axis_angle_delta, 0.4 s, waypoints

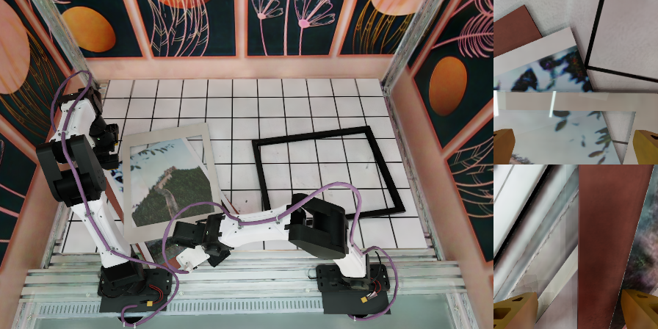R 100 102 9, 20 16 -97, 76 60 26, 56. L 381 411 79, -1 0 -100, 98 19 -1, 79. Camera -165 1 948, 50 -1 -87, -2 -100 0

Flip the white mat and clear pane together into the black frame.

right position: 2.8 1.2 0.6; rotation: 0.23 -0.59 -0.77 2.7; gripper: 5.4
left position: 0.0 0.1 0.0; rotation: -0.66 -0.50 0.56 0.6; gripper: 8.0
